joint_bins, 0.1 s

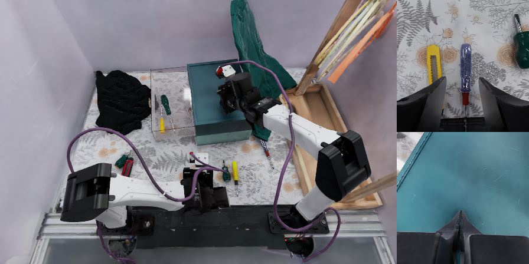R joints 32 95 73 -9 0 0, 412 -52 183, 73 44 -52, 53 -85 2, 0. L joints -84 90 51 -40 -49 -76, 139 40 64, 77 -3 -63, -4 -100 1, 43. Camera -129 21 853, 52 2 -85, -1 -100 -3

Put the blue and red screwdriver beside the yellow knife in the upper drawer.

128 128 128 128 128 128 0 129 132 123 137 128 130 131
